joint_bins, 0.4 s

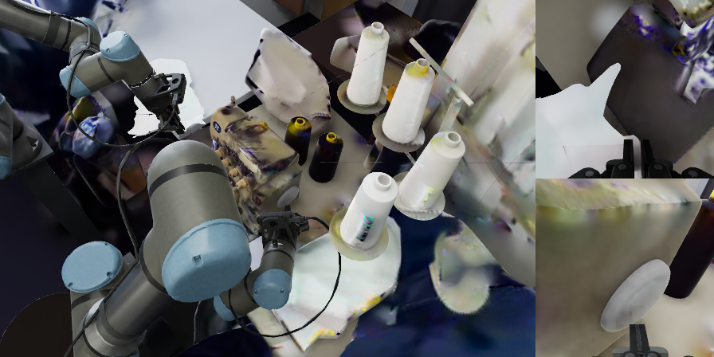R joints -114 -123 -139 34 140 -59, 461 -431 76, 72 52 -45, 67 -68 29, 0. L joints -114 -91 -127 -34 85 18, 385 -48 125, 25 -23 -94, -68 -73 0, 9. Camera 52 -721 1011, 39 36 -84, 74 -67 6

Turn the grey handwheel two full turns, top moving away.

131 128 127 131 126 131 0 108 112 135 138 133 111 0
